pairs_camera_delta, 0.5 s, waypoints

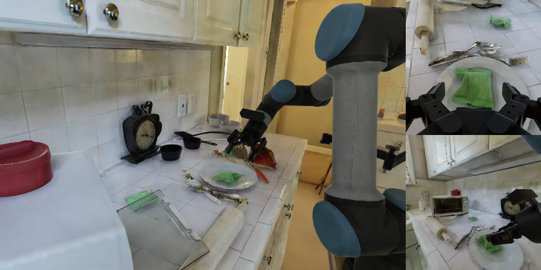R 128 75 965, -55 76 -34, -73 -25 63, 85. Camera 466, 5 -95 -31

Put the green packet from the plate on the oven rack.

position x=+1 y=+8 z=+13 rotation rx=-1.2 ry=-2.8 rz=+0.3
